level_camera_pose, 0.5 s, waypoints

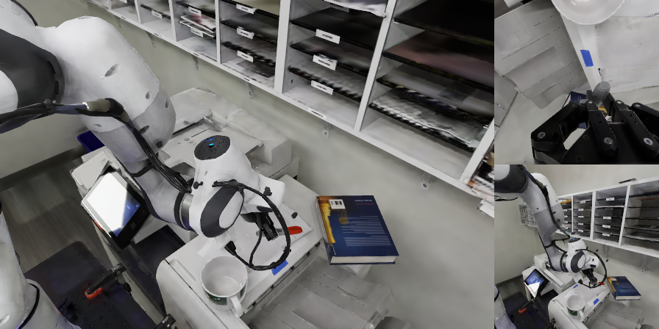R 60 698 550, 35 92 16, -38 -2 93, 20. Camera 864, 0 65 76, 100 0 0
R515675388535592516462498593020

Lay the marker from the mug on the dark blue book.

R562689413558576528458500591000
